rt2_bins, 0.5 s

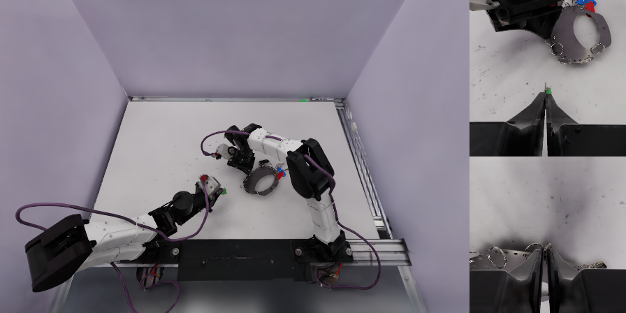R 316 -45 28, 1 13 -99, 96 -27 -3, 3. L 199 60 103, 67 -70 -25, -72 -69 -1, 4. Camera -110 11 854, 52 -1 -86, -1 -100 0

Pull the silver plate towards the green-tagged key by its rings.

0 127 129 128 129 128 128 255 128 128 128 128 128 128 255
